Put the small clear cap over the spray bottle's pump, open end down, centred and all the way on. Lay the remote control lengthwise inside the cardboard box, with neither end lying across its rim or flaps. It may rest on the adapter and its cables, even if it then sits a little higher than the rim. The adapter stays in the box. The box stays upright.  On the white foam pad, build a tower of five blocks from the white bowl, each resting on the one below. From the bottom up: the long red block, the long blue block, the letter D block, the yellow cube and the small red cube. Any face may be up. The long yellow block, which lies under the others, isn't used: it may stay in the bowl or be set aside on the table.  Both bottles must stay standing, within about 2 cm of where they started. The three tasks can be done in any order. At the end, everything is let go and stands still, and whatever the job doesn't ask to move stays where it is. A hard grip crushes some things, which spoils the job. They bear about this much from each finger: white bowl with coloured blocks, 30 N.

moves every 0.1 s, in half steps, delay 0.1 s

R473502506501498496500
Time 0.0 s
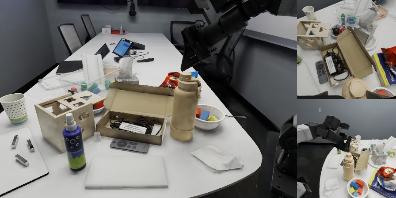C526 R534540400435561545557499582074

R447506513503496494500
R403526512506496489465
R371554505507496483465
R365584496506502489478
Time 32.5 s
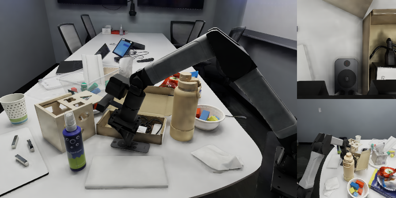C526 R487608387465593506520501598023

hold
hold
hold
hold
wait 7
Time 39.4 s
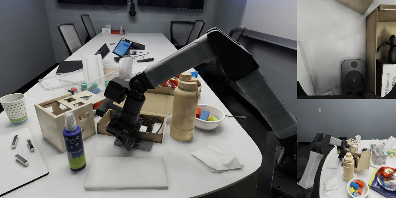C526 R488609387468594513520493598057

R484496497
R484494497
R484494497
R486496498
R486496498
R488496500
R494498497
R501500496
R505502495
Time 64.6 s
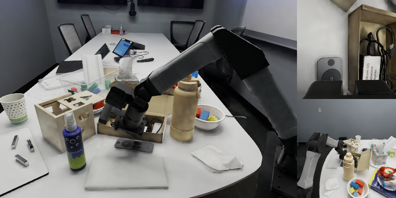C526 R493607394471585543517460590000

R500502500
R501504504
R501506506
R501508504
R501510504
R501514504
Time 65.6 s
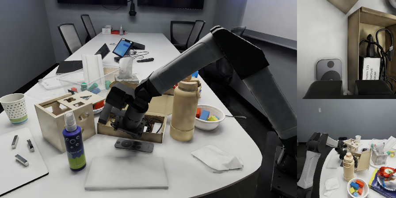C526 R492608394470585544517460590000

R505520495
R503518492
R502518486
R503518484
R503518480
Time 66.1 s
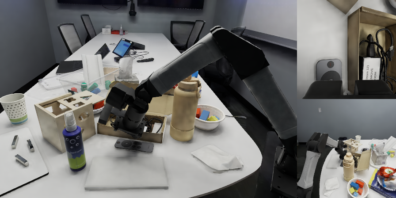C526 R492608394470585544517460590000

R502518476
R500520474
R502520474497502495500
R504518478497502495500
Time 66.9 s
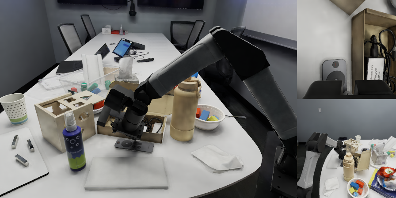C526 R491608392469584544517459590000

R502490486488502496500
R499484480476502500500
R494480473463502506500
R492484464454500509540
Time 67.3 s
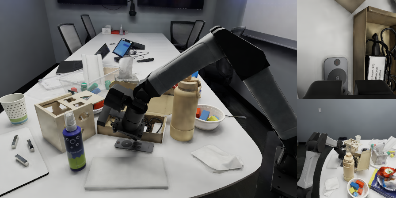C526 R492608391471587540516463591000

R492482462448502510540
R490480462447502512540
R487482455447502513532
R491486454456500511514
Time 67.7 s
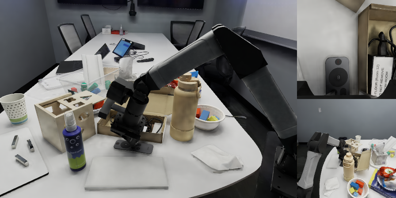C526 R492608389468592523519482597050

R491486458464500508507
R493488470477500506500
R495490479483502503500
R494488485489502502500
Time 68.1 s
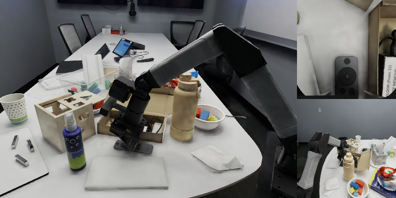C526 R491608385466593510518496598062

R496488489491504503500
R497488491491504503500
R497488491491504503500
R497488491492504501500
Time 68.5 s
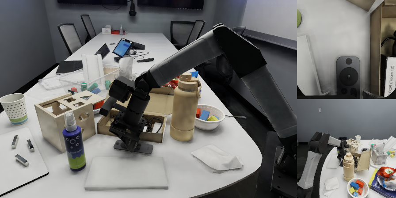C526 R491608384465593509518497598062

R497488493494502501500
R497488495
R496490499
R498494502
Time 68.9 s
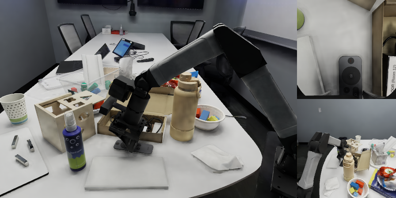C526 R491608383465594506519500598062

R498494502
R496494501
R496494501
R498496502
R498496500
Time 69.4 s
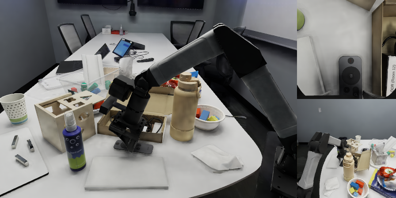C526 R491607383465594506519501598062

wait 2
R499500504504500501500
R500500510508500499500
R502502512510500500500
R502502512512500498500
R500504510510500500500
R500508510508500499500
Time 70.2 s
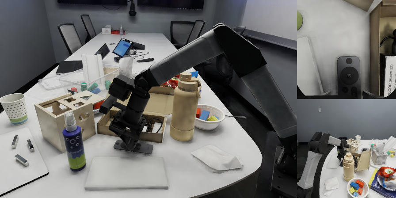C526 R491607384466594508520499598062

R501510508506500501500
R501514506
R499516504
R503520505
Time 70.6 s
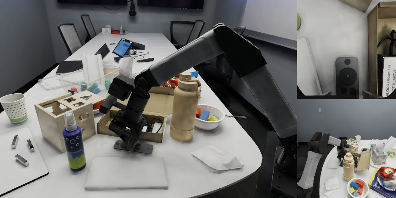C526 R490607385465593509521498598062

R504522503
R506526503502498498500
R506526499498498498500
R506528499496498497500
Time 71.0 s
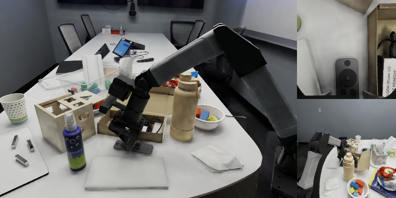C526 R490607385464593510521498598062

R507528495494498497500
R507528495492498497500
R509528497494498497500
R509528497
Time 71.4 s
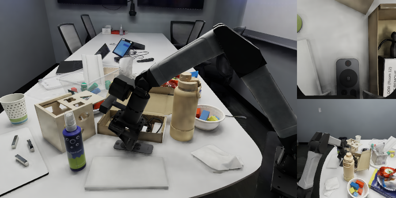C526 R490607385463593508520499598062

R509528497
R509528497
R509528497
R508526499
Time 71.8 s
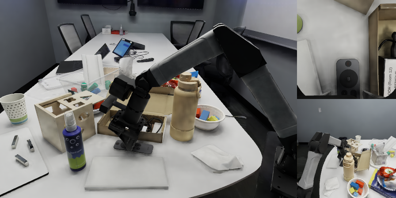C526 R490608384463593507520500598062

R506522499
R506518501
R504512501
R502504500
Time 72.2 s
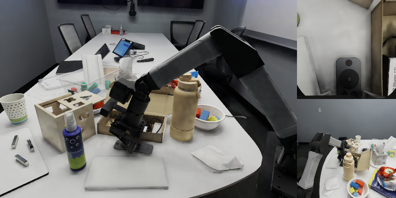C526 R491611384465593507520501598062

hold
hold
R500500500500500500492
R500500500500500500492
R500500500500500500483
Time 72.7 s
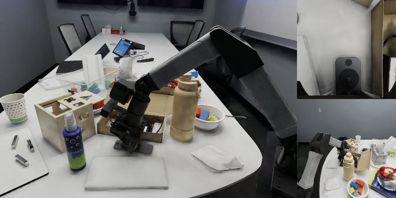C526 R491611384465593507520500598053

R500500500500500500483
R500500500500500500487
R500500500500500500489
R500500500500500500492
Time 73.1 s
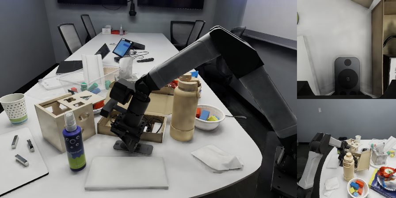C526 R491611384465593506520501598045

R500500500500500500492
R504474499
R509448497
R506420499
R506392499
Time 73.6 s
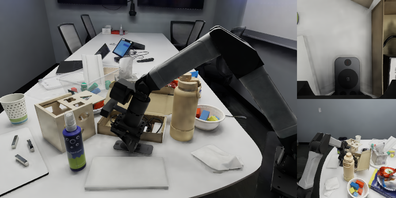C526 R491611384465594506520501598045

R496386501
R487388504503500509490
R489400504502498511490
R498414502503494509490
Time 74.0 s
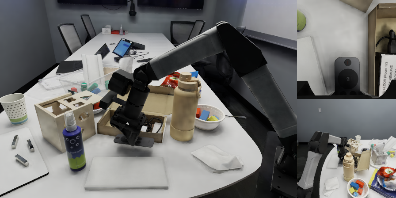C526 R491602384467594506520501598045

R502410523501494516490
R499396544502494527490
R493404576503500529490
R492422594506504527490
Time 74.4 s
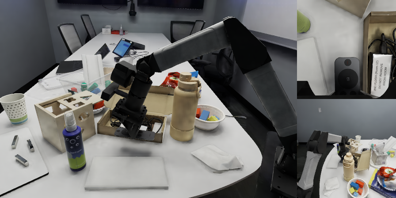C526 R492596388463593504518502598045

R490460596505504519490
R487484589506502513490
R483498564506498511490
R487512542505496507490
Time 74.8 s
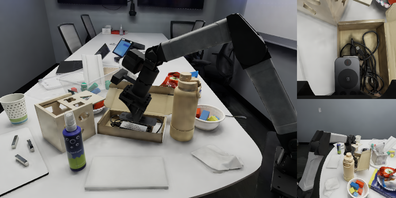C526 R494592404458590508523502597045

R491506519
R488496508
R486488500501496504490
R486488498
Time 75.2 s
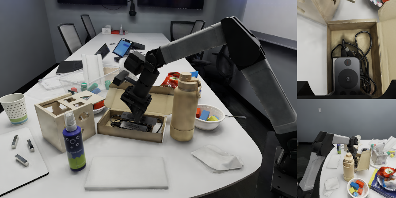C526 R494595408458590509522501597045

R488488500
R488486500
R488486500
R490486500
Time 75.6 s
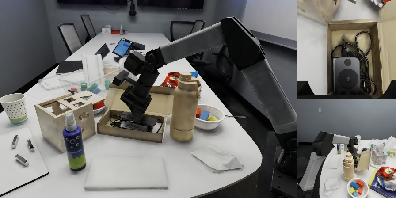C526 R494595408457590508522501598045

R492490501
R496496499
hold
R501500496
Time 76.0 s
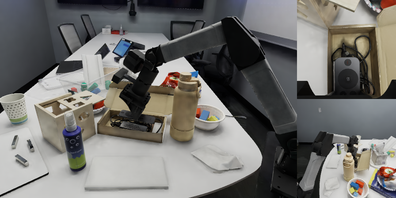C526 R493593409455589509522501598045

R501502496
R503502496
R503502496
R501502496
R503502496
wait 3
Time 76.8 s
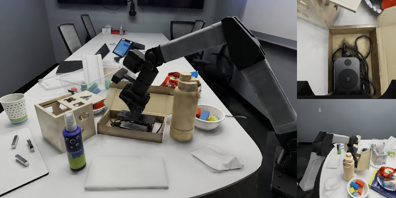C526 R493593408455589509521501598045

hold
R502508498
R503514496
R501524494
R501534494500498500490
R501538496
R498538500
R495530503
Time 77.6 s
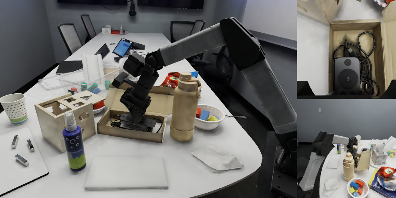C526 R494597407457590508521501598045

R493524503
R493518503
R496518501
R498516502
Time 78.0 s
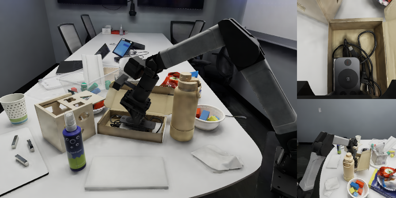C526 R494599407456589508521501598045

R498516502
R498516502
R498516502
R498514500
R500512500
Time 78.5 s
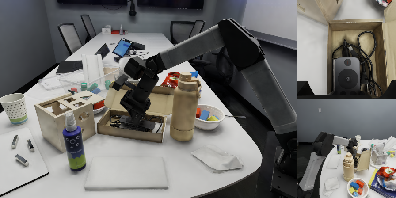C526 R493599407455589509520501598045

R500512500
R500512498
R500510498
R500510498
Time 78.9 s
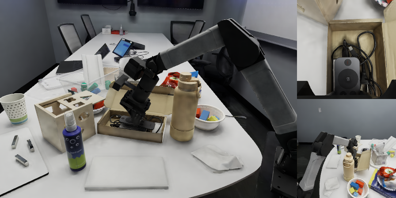C526 R493599407455589509521500598045

R502510498
R502510498
R502510498
R502510498
R502508498
R502508498
R502508498
R502508498
R502508498498500498514
R500508498498500498514
R500508498498500498512
R504490499
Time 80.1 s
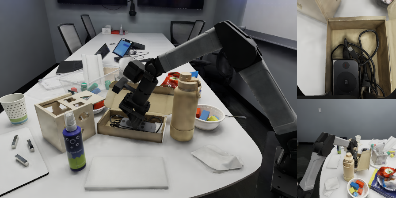C526 R493603407455589507520502598060

R504480503
R503480505
R504480503
R508458501
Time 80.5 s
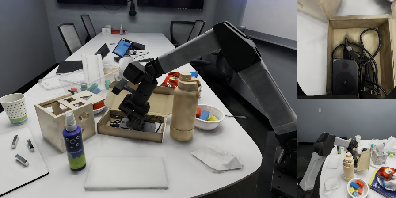C526 R493603407455589507520503598059

R511436498
R512402498
R506368503
R513330518503506505500
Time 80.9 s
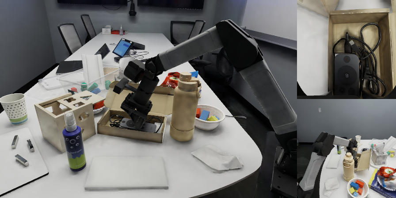C526 R496599406460591506520503598059

R530310527502510500500
R568330552495520491500
R608362573489528482500
R647416591482532473514
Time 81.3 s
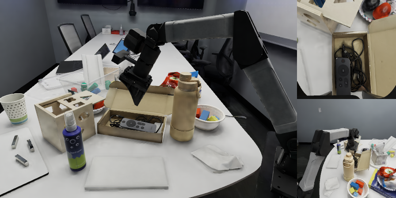C526 R496573411457590510524501597059

R664464596477532470514
R668514585471526469507
R664540574470520471500
R658546561475512482500
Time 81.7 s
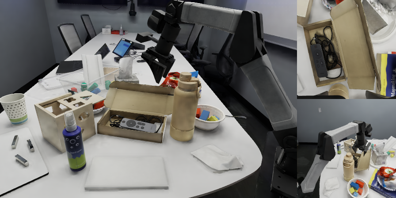C526 R519562430468594512542503591073

R651540556483506493500
R644554526492496499500
R632550510505490507500
R597544492518484513500
